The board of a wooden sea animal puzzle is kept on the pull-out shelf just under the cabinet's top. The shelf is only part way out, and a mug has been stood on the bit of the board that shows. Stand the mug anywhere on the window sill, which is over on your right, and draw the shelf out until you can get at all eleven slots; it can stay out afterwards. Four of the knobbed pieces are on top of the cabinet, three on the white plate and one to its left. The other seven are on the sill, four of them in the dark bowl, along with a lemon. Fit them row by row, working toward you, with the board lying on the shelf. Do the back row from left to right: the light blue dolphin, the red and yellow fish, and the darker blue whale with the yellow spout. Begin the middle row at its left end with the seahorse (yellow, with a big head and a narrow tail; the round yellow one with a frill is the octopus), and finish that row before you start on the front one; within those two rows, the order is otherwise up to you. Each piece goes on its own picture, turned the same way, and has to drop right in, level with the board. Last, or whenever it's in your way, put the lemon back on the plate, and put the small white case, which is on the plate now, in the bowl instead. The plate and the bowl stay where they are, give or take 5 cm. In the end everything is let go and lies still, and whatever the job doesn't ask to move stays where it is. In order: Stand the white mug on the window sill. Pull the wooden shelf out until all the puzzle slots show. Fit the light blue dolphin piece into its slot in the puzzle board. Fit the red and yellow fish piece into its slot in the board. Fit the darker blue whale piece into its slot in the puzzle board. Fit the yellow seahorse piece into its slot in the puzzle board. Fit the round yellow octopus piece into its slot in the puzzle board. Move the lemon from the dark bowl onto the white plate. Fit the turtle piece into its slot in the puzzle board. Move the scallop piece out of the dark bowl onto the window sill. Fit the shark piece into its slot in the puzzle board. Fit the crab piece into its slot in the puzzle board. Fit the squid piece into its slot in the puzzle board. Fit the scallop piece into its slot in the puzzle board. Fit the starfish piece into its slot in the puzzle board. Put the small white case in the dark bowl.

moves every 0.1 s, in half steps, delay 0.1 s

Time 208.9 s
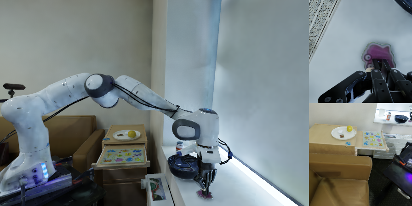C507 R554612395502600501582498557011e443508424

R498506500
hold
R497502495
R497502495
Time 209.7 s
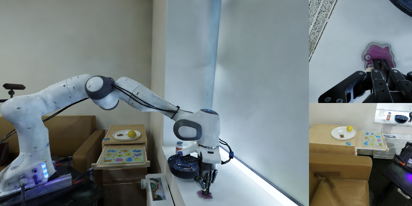C507 R554613395500600501583499556011e443509424

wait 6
R498502500500500500516
R498502500500500500516
R498502500500500500516
R502496500500500500508
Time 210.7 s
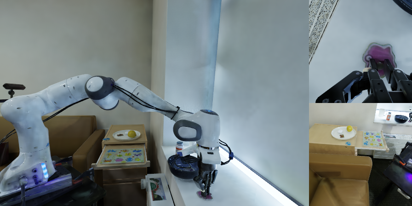C507 R553614394500600500583500556027e443510424

R504494501
R504494501
R504494501
R504494501
R504494501
R504494503
R504494503
R502472502500498498500
R502450502500494498500
R498414512500458498500
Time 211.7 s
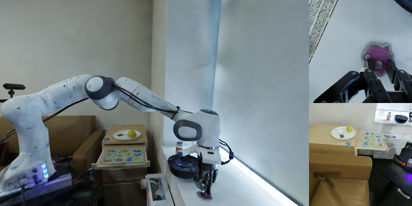C507 R554612394501600500583500556027e443509424

R493386523503420496500
R481386548503392496500
R470398571503380496500
R461428592503374496500
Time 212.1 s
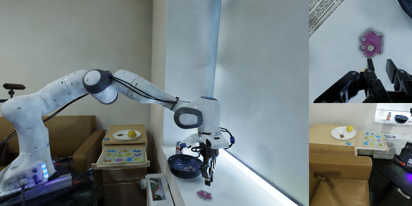C507 R556596396504600499550499586027e441500425

R460450601501370496500
R461472606499368494500
R461484604497368492500
R462490602497368490500
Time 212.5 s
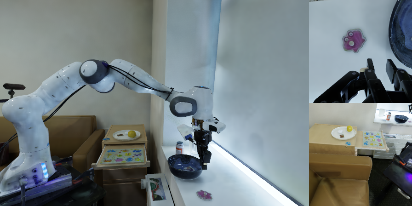C507 R554590409506600500495500600027e437490429

R462492602495368489500
R461496604493368489500
R463500608492368487500
R465522606492374487500
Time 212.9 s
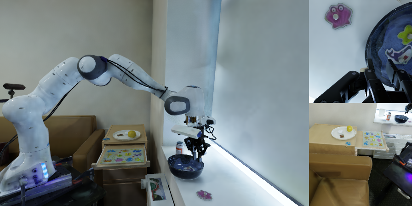C507 R552589423509600502435504575027e434484431

R466542602491380489500
R472552573493410491500
R480554546495440493500
R489536519499466494500
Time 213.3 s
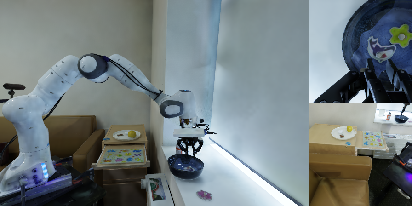C507 R548595437511599503405510531027e432481433

R497520508501482494500
R499510504503488494500
R499504506503492494500
R499504508503494496500
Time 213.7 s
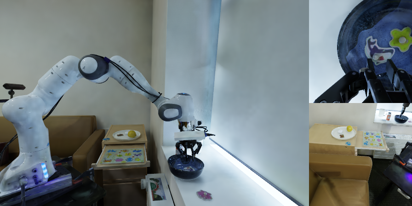C507 R548598437512599503403511522027e432482433

R499504510503494496500
R497502510
R497500506
R496498501
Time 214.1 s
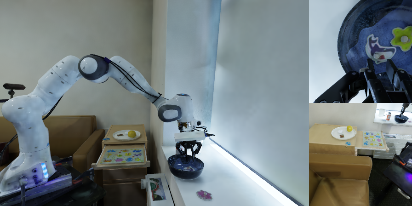C507 R548599438513599504403512519027e433482432

R496496499
R496494499
R496494499
R498494500
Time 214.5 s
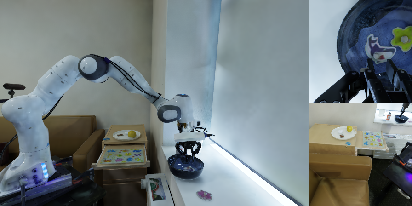C507 R548599438513599504403512519027e432482432

hold
hold
hold
hold
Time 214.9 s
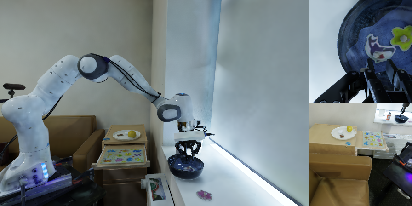C507 R547599438513599504403512519027e432481432

hold
R502516500
R504530501
R506540501
R510548501498502500500
R514548502
R518544502
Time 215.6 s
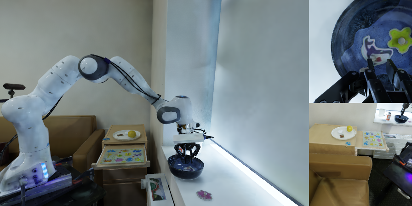C507 R546603438512599504402511519027e433483432

R522538503
R524532503
R526526504
R526522504
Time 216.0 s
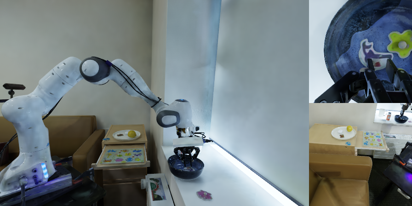C507 R545607438512599504402511519027e434485432

R526520504
R526518502
R526516502
R524514503
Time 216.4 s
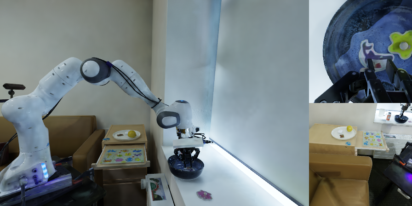C507 R546607438512599504402511519027e434485432

R524514503
R524514501
R520512501500502498473
R516510500500502498473
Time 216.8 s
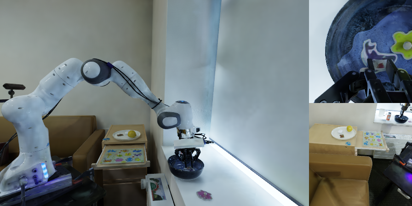C507 R547608439513599504402512519026e435486432

R510506501500502498475
R504500501500502498485
R500500502500502500489
R498500502500500500489
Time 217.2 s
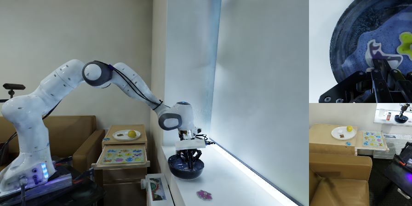C507 R549609439514599504403513519011e436488433

R498500502500500500489
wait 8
R498494502
R496490499
R496466499500504502490
R496440499500506502490
R484396510501524504490
R471358518503540506490
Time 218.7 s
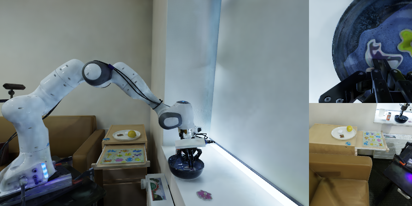C507 R550605440515599503404514523011e434486434

R433358549505556511490
R399372577506568513490
R365426600506578515490
R347472610506584517490
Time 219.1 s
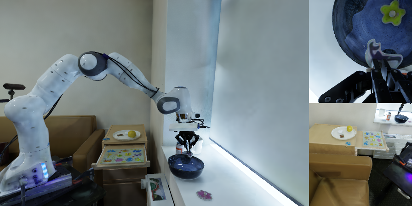C507 R547589449514599503413512548011e428477438

R340512609506592517490
R344532604506596515490
R353540597504600513490
R360542594503602510490
